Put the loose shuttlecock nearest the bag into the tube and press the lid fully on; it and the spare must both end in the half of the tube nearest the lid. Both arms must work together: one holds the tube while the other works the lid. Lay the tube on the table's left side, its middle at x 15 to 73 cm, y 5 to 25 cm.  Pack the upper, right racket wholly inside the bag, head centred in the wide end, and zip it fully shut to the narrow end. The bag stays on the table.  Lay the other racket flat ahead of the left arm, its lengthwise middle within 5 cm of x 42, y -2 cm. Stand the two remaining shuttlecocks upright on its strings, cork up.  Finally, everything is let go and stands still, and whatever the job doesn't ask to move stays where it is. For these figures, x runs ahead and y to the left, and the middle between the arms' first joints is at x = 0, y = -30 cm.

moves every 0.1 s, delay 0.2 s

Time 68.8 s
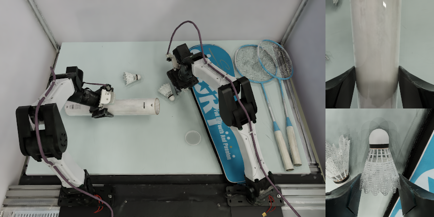C559 R515732413480592533587501550055 L446712378576564508492521403063

hold
hold
hold
hold
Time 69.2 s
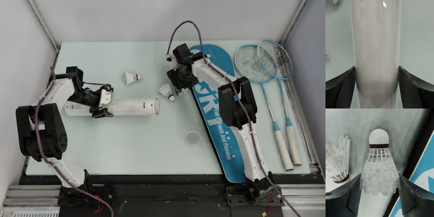C559 R515732413480592533587501550055 L446712378576564508492521403063

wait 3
R501494498
R503489495
R507476488
R510463481
R509450474501497500500
R507441470501493501500
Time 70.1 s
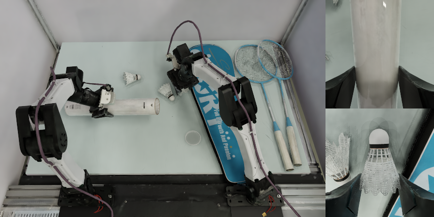C559 R515731412480593532587501550055 L446712378576564508492521403063

R502442465501486500500
R499450458499479499500
R496459451497473498500
R494464448496470498500
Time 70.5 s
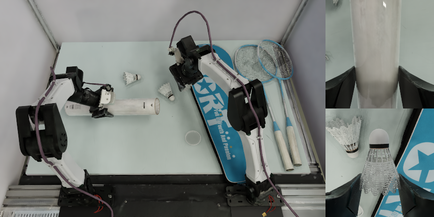C559 R517715407477591534584501555055 L446712378576564508492521403063

R496468447496469498500
R497470448497468499500
R498474448498468500500
R498477448499468500500
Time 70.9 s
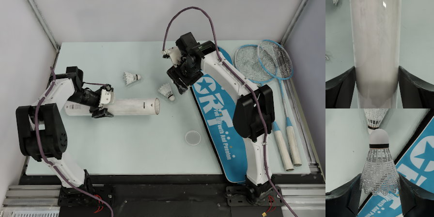C559 R515703395470592526567501574055 L446712378576564508492521403063

R498482448499468501500
R498486451499469502500
R499492462499475502500
R498496467499478502500
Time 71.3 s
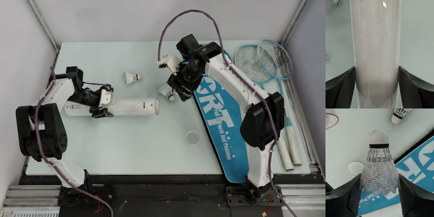C559 R514696382464592517544501590055 L446712378576564508492521403063

R496499470499480502500
R496501470499482502500
R492502476499485502500
R491502483500489502500
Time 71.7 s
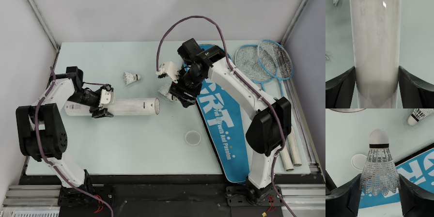C559 R514694374460591509526502597055 L446712378576564508492521403063

R490503488500492502500
R490505490499494502500
R491505492499495502500
R491507493499496502500
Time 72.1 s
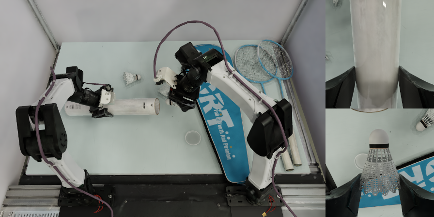C559 R512695370459591506517502599055 L446712378576564508492521403063

R491509493499496502500
R491510493499497502500
R493508494499497502500
R494506495
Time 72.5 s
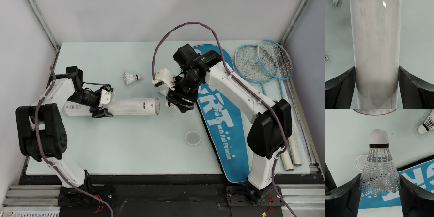C559 R511695369459591505515502599055 L446712378576564508492521403063

R495504496
R495504495
R496504495
R496503496
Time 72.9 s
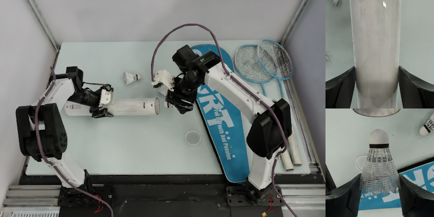C559 R510696369458591504514502599055 L446712378576564508492521403063

R497500497
R498498499
R499498499
R500497500
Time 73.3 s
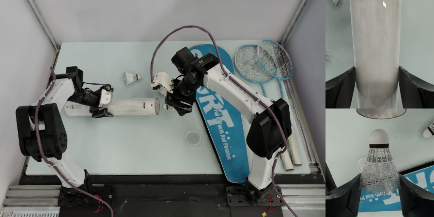C559 R510698368457590502513503599055 L446712378576564508492521403063

R501497500
R501498500
R501498500
hold
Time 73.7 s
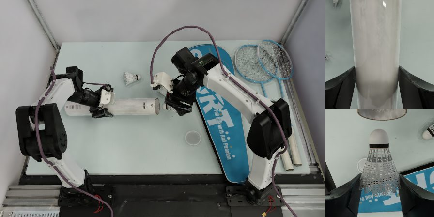C559 R509697368457590503512503599055 L446712378576564508492521403063

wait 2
R498501501
R494502502
R486504503
R479507505
R473509508
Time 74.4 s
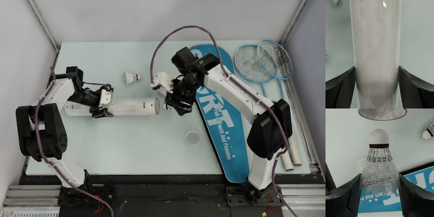C559 R509697368457590503512503599055 L446712378576564508492521403063

R471513510
R472514510499504498500
R474512510500504498500
R476510510501505498500
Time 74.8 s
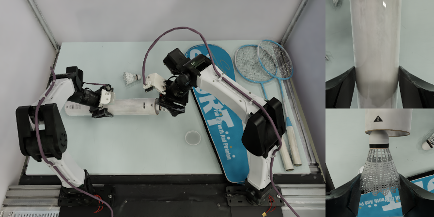C559 R502698367456590501509503600055 L446712378576564508492521403063

R478509510501505498500
R483509510501505498500
R486508510501504499500
R491507508500504499500
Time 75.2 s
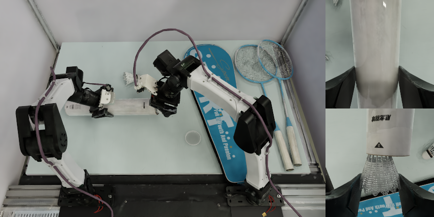C559 R495699368456590502509503600055 L446712378576564508492521403063

R492506508500503499500
R493506507500503499529
R494506507500503499529
R495507505500503498522
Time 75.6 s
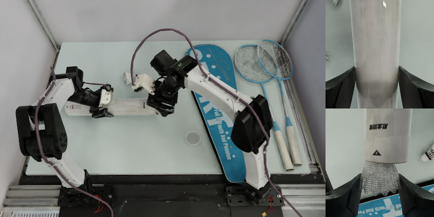C559 R494700369456590502510503599058 L446712378576564508492521403063

R496507506500503498500
R497507506500502498500
R499505504
R501502503
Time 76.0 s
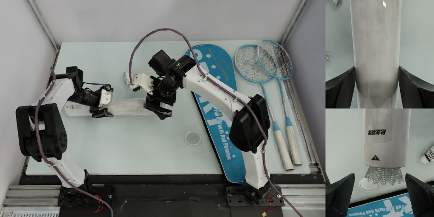C559 R492700369456590502511503599084 L446712378576564508492521403063

R501499502
R501498501
R505497500
R509496499
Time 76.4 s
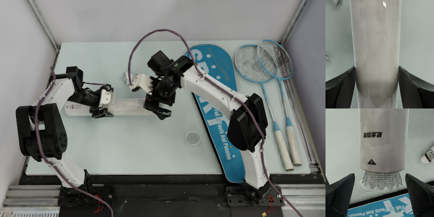C559 R492702370458591503512503599084 L446712378576564508492521403063

R518493497
R527489495500500501500
R525485497501501505500
R517479502502501510500
R498477508503502517500
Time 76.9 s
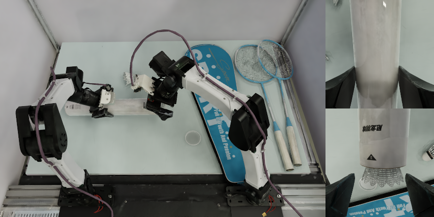C559 R495702370459591503514503599084 L446712378576564508492521403063

R482480511503501522500
R479484509503502525495
R480484507503502528495
R485480503503502530494
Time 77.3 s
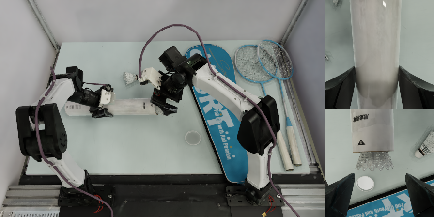C559 R496698373449586507517502598083 L446712378576564508492521403063

R487474502505501533494
R490472498506500534495
R492473494507498534494
R496473488508496533494
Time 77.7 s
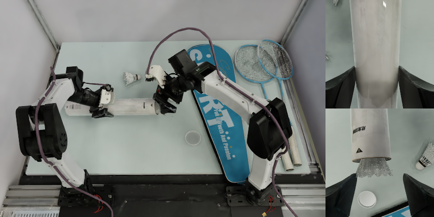C559 R494698374432572511521505598075 L446712378576564508492521403063

R499472484510495533494
R504473478510493532494
R506474476511492530494
R504475481510492524494
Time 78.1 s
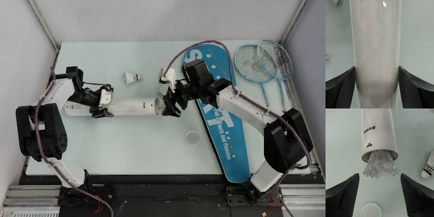C559 R496697369416552514521508597068 L446712378576564508492521403063

R503483485509493518494
R503491489507494513494
R506500489505495509494
R508502490504496507494
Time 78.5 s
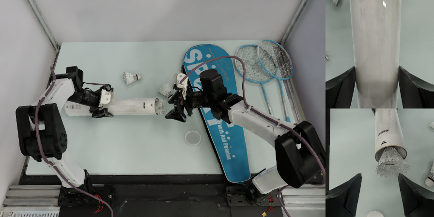C559 R498693364407534514516505599059 L446712378576564508492521403063

R507500491504496506494
R507499491504497505494
R507499491503497505494
R507501490503497505494
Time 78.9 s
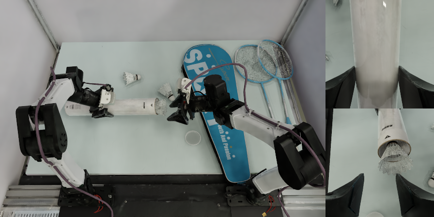C559 R500696363405530513515504599051 L446712378576564508492521403063

R507501491502497504494
R506500492502497504494
R504497493502497503494
R504497494502497503494
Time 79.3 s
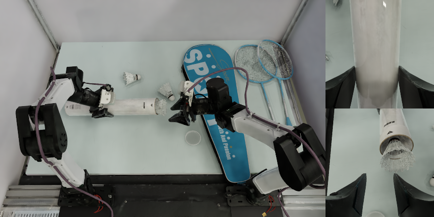C559 R501698362405528513514504599043 L446712378576564508492521403063

R504497493502498502494
R504497494502498502494
R504498494501498502494
R503498495501498502500
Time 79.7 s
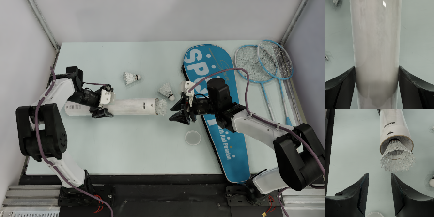C559 R501697362404527512514503599035 L446712378576564508492521403063

R502498497
R500500498
hold
hold
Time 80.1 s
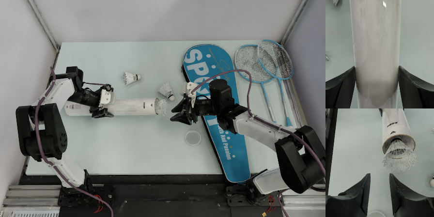C559 R502697360404525511512502599030 L446712378576564508492521403063

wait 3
R496501503
R492501505
R483502510500500501500
R475503516
R468504517
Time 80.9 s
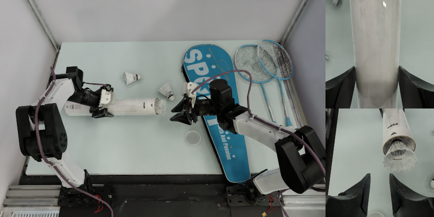C559 R502697360404524511512502599030 L446712378576564508492521403063

R466503517
R467501514502502502500
R467502514502503502500
R467501514502504501500
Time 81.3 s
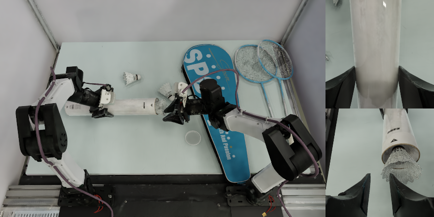C559 R494700362403525508509504600030 L446712378576564508492521403063

R466501514502504501500
R467501512502504501500
R468504511501503501500
R474504509500503500500
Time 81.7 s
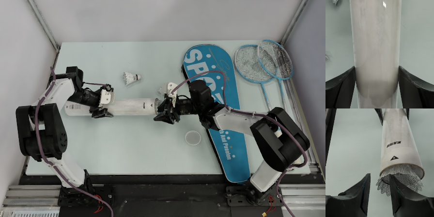C559 R486702364403524508509503600030 L445712378576565508492521403063

R478504506
R490502501
R498500497 L502499500
R513498492 L503499500
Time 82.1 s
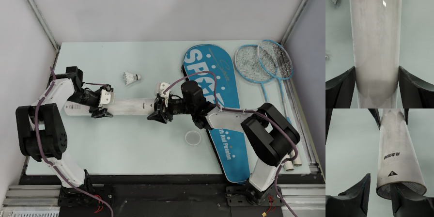C559 R480703365403524510511502599030 L445713378576565508492521403063

R524496489 L503499500
R525496489
R526496491 L499499502
R522499493 L498500502
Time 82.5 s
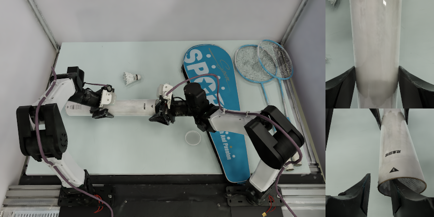C559 R484703363403523511512501599030 L446713377576565506491520403063

R522501493 L498500502
R520500493
R516500494
R512501496
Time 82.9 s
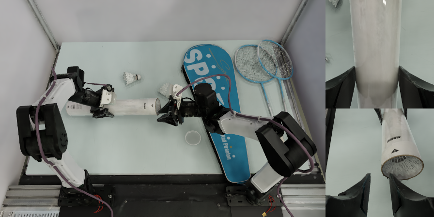C559 R491701362403522511512502599030 L446712378577564507491521403063

R510500499
R509500501
R509499502
R508497503
